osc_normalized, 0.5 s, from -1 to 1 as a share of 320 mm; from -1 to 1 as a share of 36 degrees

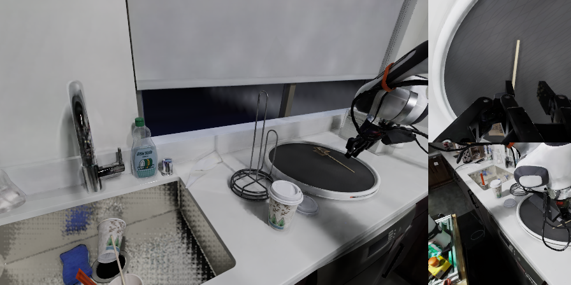R 623 -270 87, 30 0 -95, 5 100 2, 31. Camera 135 556 462, 84 -36 -41, -37 -93 4

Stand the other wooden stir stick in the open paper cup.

[0.004, 0.000, -0.051, -0.002, -0.042, -0.007, 0.28]
